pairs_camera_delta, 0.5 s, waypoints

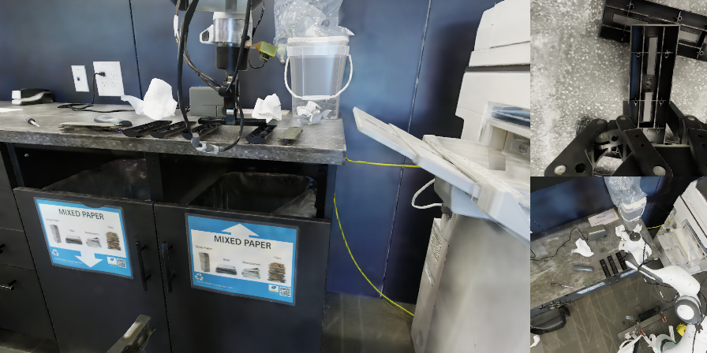R -83 -143 746, -4 94 33, 1 34 -94, 44. Camera 149, 1 -94 -33

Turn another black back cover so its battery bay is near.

position x=+4 y=-13 z=-8 rotation rx=-2.2 ry=+65.5 rz=+22.1 grip=-40
